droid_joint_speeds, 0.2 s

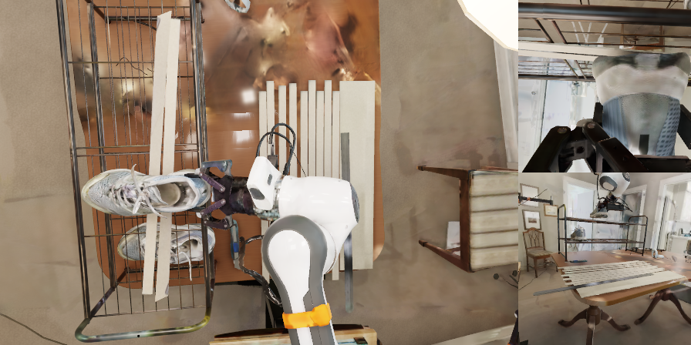R joints 15 29 -7 -84 68 106 -109, 685 325 397, 0 88 -48, -100 -2 -2, 69. Camera 792 244 1122, -9 -9 -99, 0 -100 9

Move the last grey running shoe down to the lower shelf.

[0.00, 0.00, 0.00, -0.01, 0.00, 0.00, 0.00, 0.67]
